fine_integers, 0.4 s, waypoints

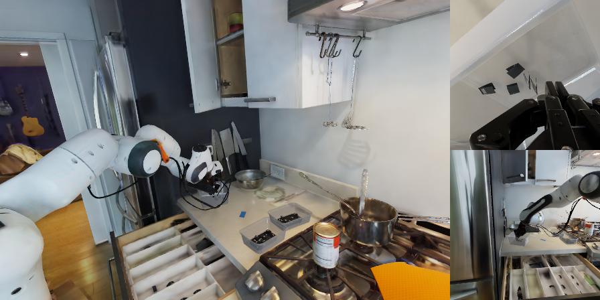R 830 234 43, 38 27 -88, -23 96 19, 6. Camera 6 -579 580, 75 62 -25, 62 -78 -9
83050,23447,4263,-2517,26861,3322,553

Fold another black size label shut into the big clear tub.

83579,23957,4304,-2607,26921,3147,6
